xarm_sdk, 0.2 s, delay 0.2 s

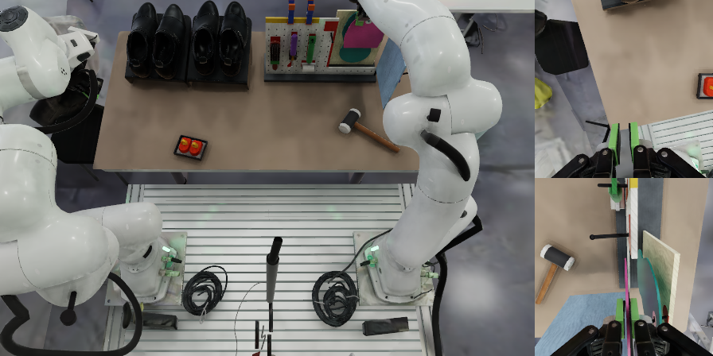R 633 -273 283, 0 -1 -100, 100 -1 0, 4. L 382 505 262, 18 -2 -98, -17 -98 -1, 10. Camera -262 12 1175, 39 0 -92, 0 -100 0
right.set_servo_cartesian([633.4, -272.5, 282.9, 179.9, 0.4, 89.5])
right.set_gripper_position(37)
left.set_servo_cartesian([382.0, 505.4, 261.8, -179.7, -10.2, -10.1])
left.set_gripper_position(104)

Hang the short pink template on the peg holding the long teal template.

right.set_servo_cartesian([639.1, -271.6, 281.2, 180.0, 0.2, 89.6])
right.set_gripper_position(0)
left.set_servo_cartesian([381.8, 505.4, 261.7, -179.6, -10.2, -10.1])
left.set_gripper_position(101)
